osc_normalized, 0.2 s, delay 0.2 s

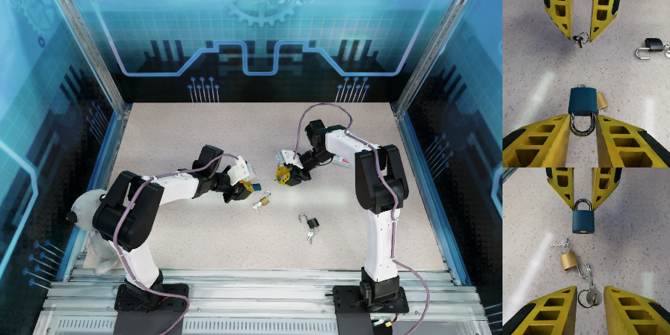R 359 -69 79, -20 76 -62, 96 27 1, 19. L 323 36 79, 19 -77 -61, -96 -28 6, 20. Camera -166 19 938, 55 1 -83, 1 -100 -1

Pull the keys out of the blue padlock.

[0.125, 0.079, -0.032, -0.011, -0.020, 0.004, 0.66, 0.118, 0.080, -0.057, -0.034, -0.001, 0.002, 1.00]
